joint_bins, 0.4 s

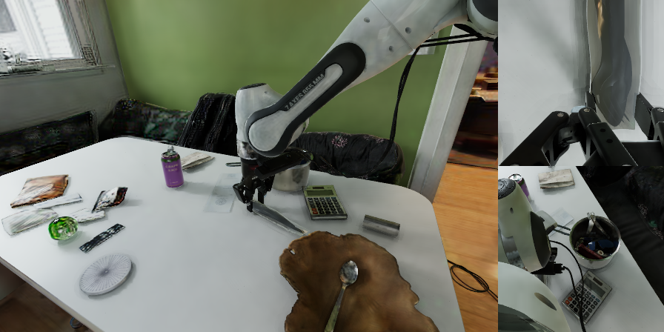R joints 6 57 11 -78 -13 135 21, 707 180 16, 0 0 -100, 1 100 0, 42. Camera 238 568 441, 71 -56 -43, -63 -78 -4

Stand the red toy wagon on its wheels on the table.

131 127 124 127 134 129 125 166
